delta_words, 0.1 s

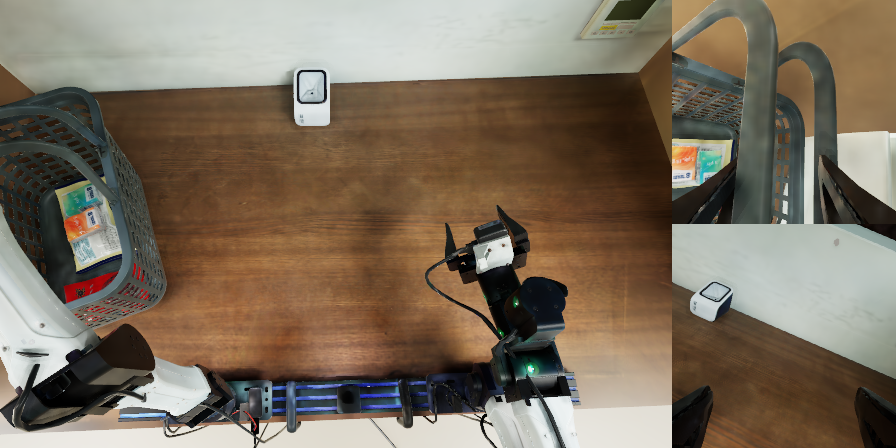R 224 649 246, -19 14 97, 92 -33 23, 79. L -542 467 261, -79 56 26, -29 -71 64, 44. Camera 895, -1 94 35, 100 1 0

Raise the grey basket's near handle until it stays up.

R right 0 tipaway 0 open 1 L right 9 down 7 near 14 tipnear 1 tipright 1 open 10
